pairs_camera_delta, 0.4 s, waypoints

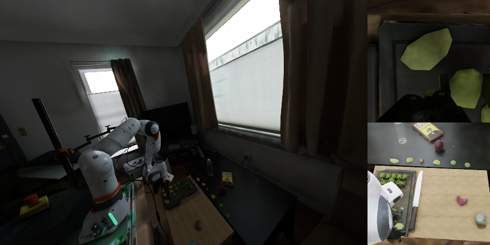R -148 656 937, 16 96 22, -42 -14 90, 32. Camera 885, -18 -96 -22

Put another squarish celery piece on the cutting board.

position x=+11 y=+14 z=+5 rotation rx=+0.1 ry=+0.9 rz=-0.5 grip=-32
